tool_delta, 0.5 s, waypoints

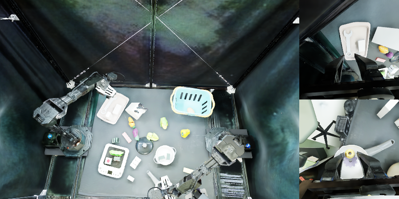R 76 1227 -51, -45 88 -14, -28 1 96, 41. L -270 1121 518, 0 100 0, 87 0 -50, 32. Camera 1248, 1 91 41, 100 -1 0

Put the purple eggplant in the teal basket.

R535534439497496481499 L500500500500500500499
